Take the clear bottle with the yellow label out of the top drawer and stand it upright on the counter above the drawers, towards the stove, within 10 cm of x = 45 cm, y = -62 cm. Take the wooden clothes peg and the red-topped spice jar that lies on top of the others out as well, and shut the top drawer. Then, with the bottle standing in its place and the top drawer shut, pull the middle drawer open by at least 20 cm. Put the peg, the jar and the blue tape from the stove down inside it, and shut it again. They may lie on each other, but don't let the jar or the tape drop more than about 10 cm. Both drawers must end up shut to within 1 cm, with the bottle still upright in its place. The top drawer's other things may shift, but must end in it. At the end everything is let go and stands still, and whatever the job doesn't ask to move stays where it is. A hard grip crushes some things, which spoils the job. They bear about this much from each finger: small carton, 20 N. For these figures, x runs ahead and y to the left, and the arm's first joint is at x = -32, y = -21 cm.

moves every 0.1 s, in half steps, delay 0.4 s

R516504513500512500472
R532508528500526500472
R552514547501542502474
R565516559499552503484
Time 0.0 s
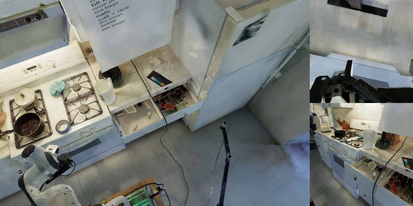C563 R365820296515599491422506438089e441719225

R570518565500556504493
R570518565501558504500
R565520563502560506500
R562522562502562506500
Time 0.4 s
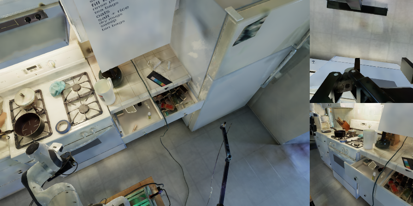C563 R370821300514598489415506447063e441719225

R561522560500562506500
R561522560500562506500
R562522562500562504500
R562522562500562504500
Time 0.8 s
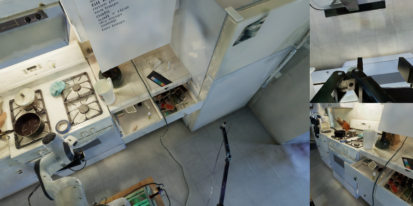C563 R381823311510599487404506473060e440719226

R561522565498562507500
R559522565498562507500
R560522567498560507500
R560522569500560506500
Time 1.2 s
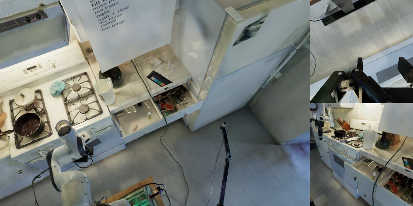C563 R392826320504599485400504503060e440719229

R559520572500562506500
R558518574500562504500
R559518576498562505500
R560518578498562507500
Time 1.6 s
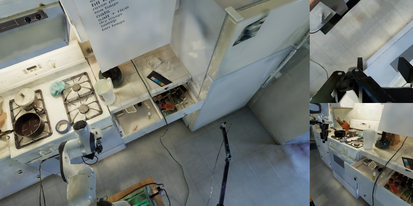C563 R402830329497599485405502532060e439719233

R560520578498560507490
R562522579498560507490
R562522579498560507492
R562522579500562504500
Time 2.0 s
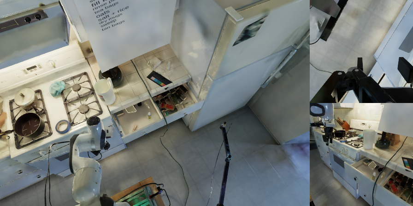C563 R413833338491599487419500558060e439719239

R562522579500562504500
R562522579500562506500
R563524581498560507500
R565524580498560507500
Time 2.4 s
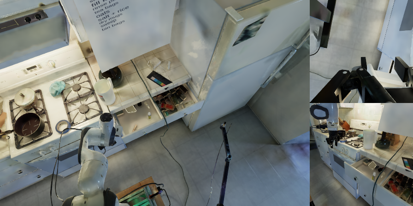C563 R423836348485598491439498579050e440720246

R567524581498560507500
R567526581500560506500
R567526581500560506500
R567526581500560506500
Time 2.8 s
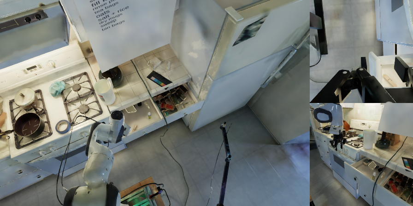C563 R433840358481598496465497594050e440721253

R567526581498562507500
R568526583500562506500
R571528584500560506500
R571528584500560506500
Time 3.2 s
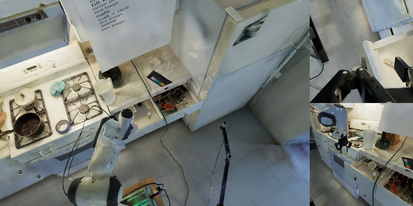C563 R444844368478598502493496600050e442723261

R571528584501560508500
R572528584501560508500
R572530584501560508500
R572530584500560506500
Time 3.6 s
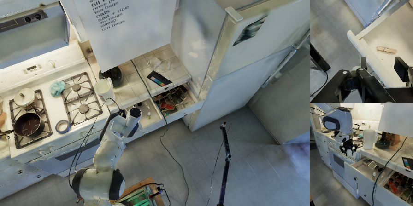C563 R454848378477597509523496597050e443727270

R572530584500560506500
R572530584500560506500
R569528581503556507500
R563526575502550506500
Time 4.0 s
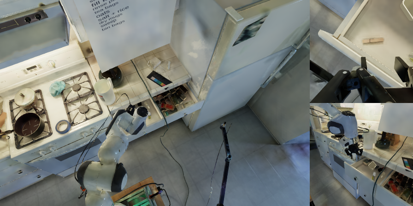C563 R465852387478596516550497587050e445731278

R549520561502540506500
R541516553501534504500
R535512547501530504500
R532510544503526503500
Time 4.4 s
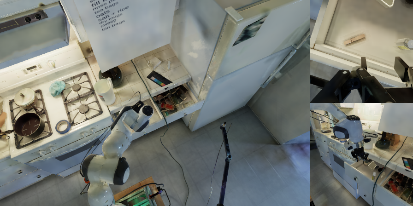C563 R475856397481596522572498570050e446737285

R524506536503520503500
R521506533503518503500
R520504529501516504500
R521504528501516504500
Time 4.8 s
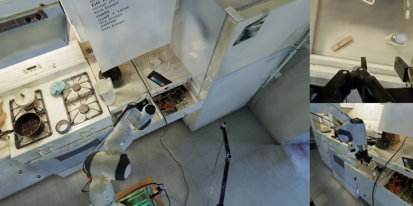C563 R481859402483595525582499558050e447741290

R521504528501516504500
R520504524501516504500
R517504523503514503500
R512502521503510501500
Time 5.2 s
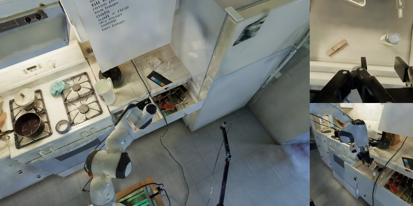C563 R483860405484595527586500552050e447743292

R509500518503508501500
R508500516501506502500
R506498515501506502500
R507498512501506502500
